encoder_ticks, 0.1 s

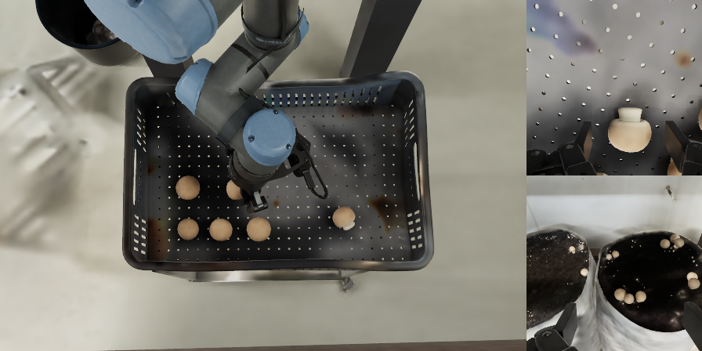R joints -56 -35 -134 -48 64 18, 377 -306 1372, 84 4 -54, 3 -100 -1, 88. L joints 139 -147 -123 -5 80 -61, -416 55 683, -6 19 -98, -94 -34 0, 64. Camera -626 -3 1892, 19 1 -98, -1 -100 -1
1412,1649,524,1504,2776,2256,88,3629,372,647,1987,2963,1350,64

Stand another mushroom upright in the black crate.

1412,1649,524,1504,2776,2256,88,3595,401,626,2019,3023,1311,64
